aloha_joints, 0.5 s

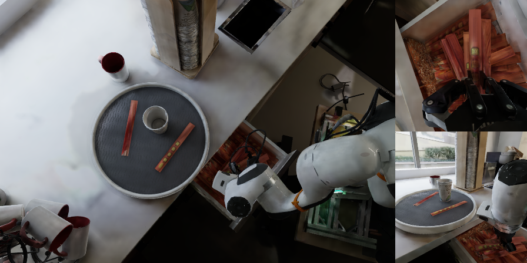R joints 16 10 6 -144 -36 137 15, 395 99 -54, -2 -41 -91, -62 72 -31, 17. Camera 524 262 1131, 6 -23 -97, -97 -26 0
[0.284, 0.174, 0.110, -2.509, -0.623, 2.389, 0.253, 0.20]

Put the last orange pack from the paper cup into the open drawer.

[0.295, 0.247, 0.093, -2.469, -0.697, 2.442, 0.327, 0.00]
